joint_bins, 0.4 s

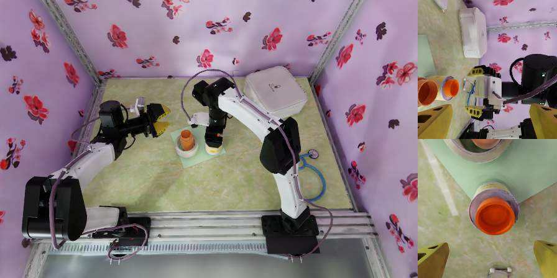R joints 39 124 118 -85 0 -39, 322 -42 133, -1 0 -100, 98 -18 -1, 83. L joints -4 77 41 17 57 -68, 339 136 228, 45 -88 -18, 0 -20 98, 76. Camera -106 -6 843, 50 -1 -87, -1 -100 0

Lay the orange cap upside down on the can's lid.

127 119 125 123 128 127 231 128 128 128 128 128 128 208
